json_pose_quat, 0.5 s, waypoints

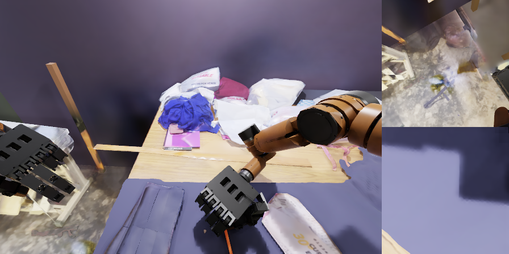R 330 -98 6, -8 9 -99, 12 -99 -10, 6, tips -95 -84 138, -85 -95 134, -52 -99 131, -37 -90 42, -19 -109 35. L 398 471 138, 2 11 -99, 22 -97 -11, 101, tips -97 62 158, -140 167 148, -116 190 146, -37 90 42, -18 109 35. Base. Camera 92 0 601, 80 -1 -60, -1 -100 0
{"right": {"position": [0.330, -0.098, 0.006], "rotation": [0.050, -0.996, -0.064, 0.038], "gripper": 0.006, "thumb": [-0.095, -0.084, 0.138], "index": [-0.085, -0.095, 0.134], "middle": [-0.052, -0.099, 0.131], "ring": [-0.037, -0.090, 0.042], "little": [-0.019, -0.109, 0.035]}, "left": {"position": [0.398, 0.471, 0.138], "rotation": [0.056, -0.992, -0.112, -0.014], "gripper": 0.101, "thumb": [-0.097, 0.062, 0.158], "index": [-0.140, 0.167, 0.148], "middle": [-0.116, 0.190, 0.146], "ring": [-0.037, 0.090, 0.042], "little": [-0.018, 0.109, 0.035]}, "base": [0.000, 0.000, 0.000]}

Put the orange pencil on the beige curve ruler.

{"right": {"position": [0.489, -0.131, 0.007], "rotation": [0.058, -0.976, 0.207, 0.020], "thumb": [-0.096, -0.084, 0.138], "middle": [-0.052, -0.100, 0.131], "ring": [-0.037, -0.090, 0.043]}, "left": {"position": [0.397, 0.471, 0.138], "gripper": 0.100, "thumb": [-0.098, 0.062, 0.159], "index": [-0.140, 0.167, 0.147], "ring": [-0.037, 0.091, 0.043]}}
